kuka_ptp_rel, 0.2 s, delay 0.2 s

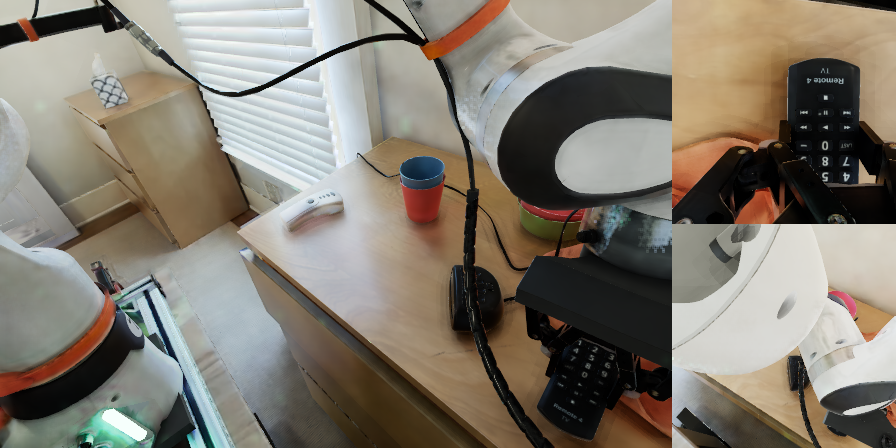R joints -20 25 -18 -126 3 144 -50, 403 -342 40, -16 -3 -99, -19 98 0, 50. Camera 136 -391 441, 38 70 -61, 79 -58 -18

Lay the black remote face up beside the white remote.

PTP_REL {A1 0.20, A2 -0.82, A3 0.22, A4 -0.47, A5 -0.54, A6 -0.42, A7 0.97}
GRIP(10.3)
